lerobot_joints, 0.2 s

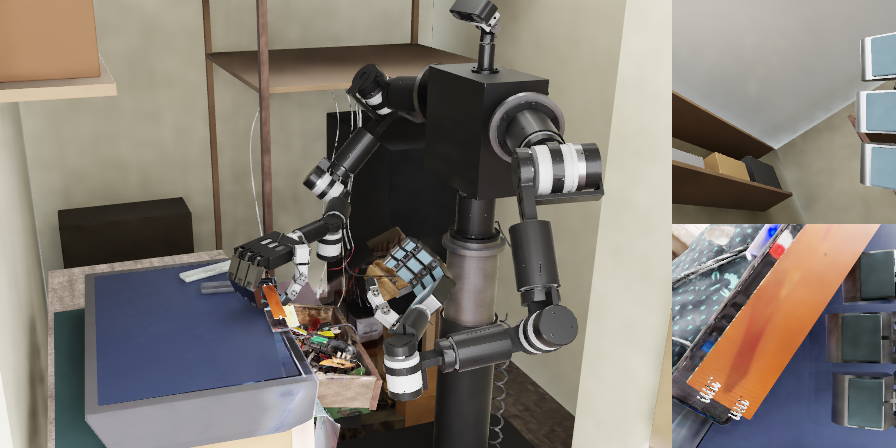R joints 129 -71 -153 -69 126 -32 -90, 490 -14 132, 1 1 -100, -99 13 0, 27, tips -112 -67 130, -103 -105 128, -74 -116 127, -51 -135 120. L joints -82 -46 -101 81 -119 -123 50, 304 226 289, 59 -58 56, -80 -40 44, 57, tips -113 60 135, -119 126 136, -94 144 135, -70 163 128. Camera 941 1675 976, -32 -88 -34, -94 34 0
{"right_j1.pos": 129.3, "right_j2.pos": -71.2, "right_j3.pos": -152.6, "right_j4.pos": -69.0, "right_j5.pos": 125.8, "right_j6.pos": -32.0, "right_j7.pos": -90.5, "right_grip.pos": 23, "right_thumb_x.pos": -112.0, "right_thumb_y.pos": -66.5, "right_thumb_z.pos": 129.8, "right_index_x.pos": -103.2, "right_index_y.pos": -104.6, "right_index_z.pos": 128.3, "right_middle_x.pos": -73.8, "right_middle_y.pos": -116.1, "right_middle_z.pos": 127.2, "right_ring_x.pos": -51.3, "right_ring_y.pos": -134.7, "right_ring_z.pos": 120.4, "left_j1.pos": -82.1, "left_j2.pos": -45.9, "left_j3.pos": -100.6, "left_j4.pos": 81.0, "left_j5.pos": -118.7, "left_j6.pos": -122.5, "left_j7.pos": 50.2, "left_grip.pos": 50, "left_thumb_x.pos": -113.1, "left_thumb_y.pos": 59.5, "left_thumb_z.pos": 134.9, "left_index_x.pos": -118.9, "left_index_y.pos": 125.7, "left_index_z.pos": 136.0, "left_middle_x.pos": -93.8, "left_middle_y.pos": 144.2, "left_middle_z.pos": 135.3, "left_ring_x.pos": -69.9, "left_ring_y.pos": 162.9, "left_ring_z.pos": 127.8}

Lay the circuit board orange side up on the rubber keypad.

{"right_j1.pos": 127.2, "right_j2.pos": -72.1, "right_j3.pos": -148.4, "right_j4.pos": -68.2, "right_j5.pos": 123.9, "right_j6.pos": -29.0, "right_j7.pos": -91.4, "right_grip.pos": 22, "right_thumb_x.pos": -112.0, "right_thumb_y.pos": -66.2, "right_thumb_z.pos": 130.1, "right_index_x.pos": -103.3, "right_index_y.pos": -104.7, "right_index_z.pos": 128.3, "right_middle_x.pos": -73.5, "right_middle_y.pos": -115.7, "right_middle_z.pos": 127.1, "right_ring_x.pos": -51.1, "right_ring_y.pos": -134.3, "right_ring_z.pos": 120.3, "left_j1.pos": -81.9, "left_j2.pos": -46.2, "left_j3.pos": -100.8, "left_j4.pos": 81.5, "left_j5.pos": -118.8, "left_j6.pos": -122.0, "left_j7.pos": 49.8, "left_grip.pos": 50, "left_thumb_x.pos": -113.3, "left_thumb_y.pos": 59.6, "left_thumb_z.pos": 134.9, "left_index_x.pos": -118.9, "left_index_y.pos": 125.7, "left_index_z.pos": 136.1, "left_middle_x.pos": -93.5, "left_middle_y.pos": 143.9, "left_middle_z.pos": 135.3, "left_ring_x.pos": -69.9, "left_ring_y.pos": 162.9, "left_ring_z.pos": 127.8}
